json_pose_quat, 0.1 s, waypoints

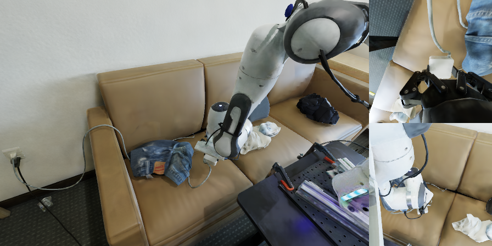R 446 189 112, 2 -8 -100, 83 56 -3, 69. Camera 43 607 835, 64 -38 -67, -46 -89 6
{"arm": {"position": [0.446, 0.189, 0.112], "rotation": [0.028, 0.468, 0.883, -0.030], "gripper": 0.069}}

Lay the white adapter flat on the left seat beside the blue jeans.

{"arm": {"position": [0.416, 0.202, 0.084], "rotation": [0.036, 0.499, 0.866, -0.023], "gripper": 0.029}}
